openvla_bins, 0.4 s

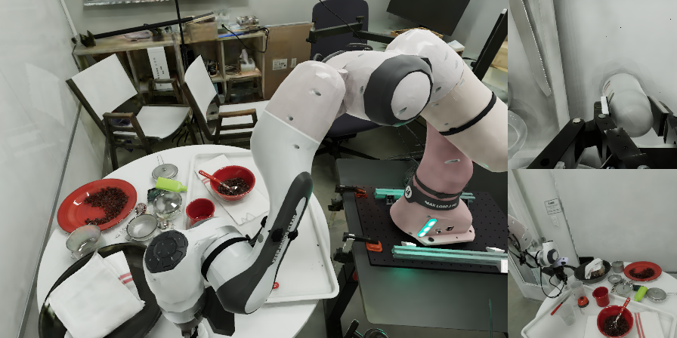R -137 382 664, 0 75 66, 1 66 -75, 38. Camera 778, 0 -75 -67

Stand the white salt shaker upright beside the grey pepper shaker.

148 63 110 129 130 131 1
